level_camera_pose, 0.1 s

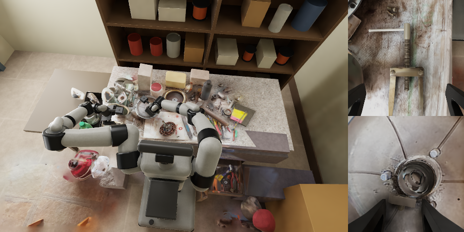R -153 1157 666, -34 90 27, 62 0 79, 36. L -347 1056 549, 37 93 -1, -7 2 -100, 82. Camera 1178, 1 88 48, 100 -2 0
R462789417466590527562500579036 L413764387537593499493502400082

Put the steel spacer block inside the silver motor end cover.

R462789417466590527562500579041 L413764387537593499493502400083
